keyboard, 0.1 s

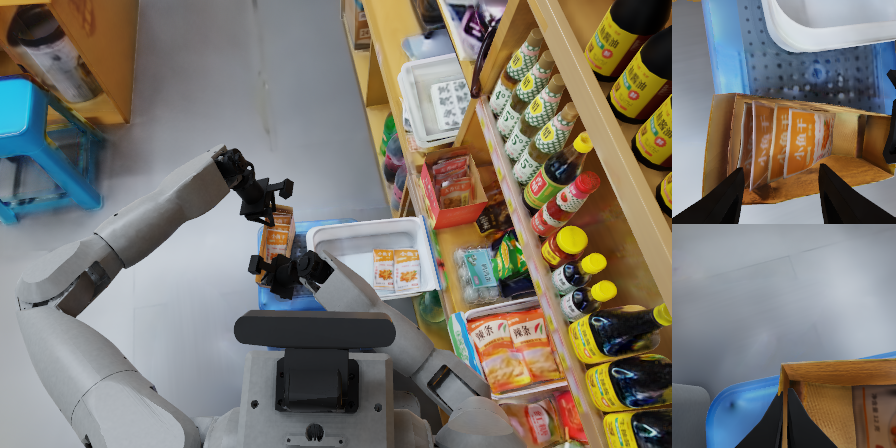R -207 1231 398, -68 73 7, 14 3 99, 3. L -187 1144 549, 37 91 -21, -5 -20 -98, 46. Camera 1287, -1 91 42, 100 2 0

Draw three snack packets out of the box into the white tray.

R> x3 L> f2
